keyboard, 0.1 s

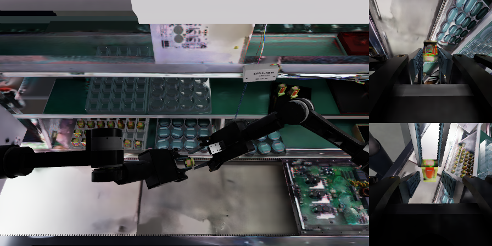R 38 735 318, -65 76 -2, -34 -27 90, 45. L 2 728 299, 45 80 40, -34 -26 90, 31. Camera 1016, 0 85 53, 100 0 0

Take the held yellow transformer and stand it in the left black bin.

R> a3 f4 z2 L> x2
